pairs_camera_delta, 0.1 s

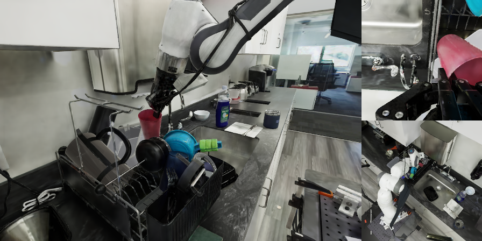R -82 -23 612, -28 78 56, -56 34 -75, 6. Camera 437, -1 -94 -34

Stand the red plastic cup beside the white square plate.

position x=+19 y=-38 z=-17 rotation rx=+0.0 ry=-0.5 rz=-0.6 grip=-6
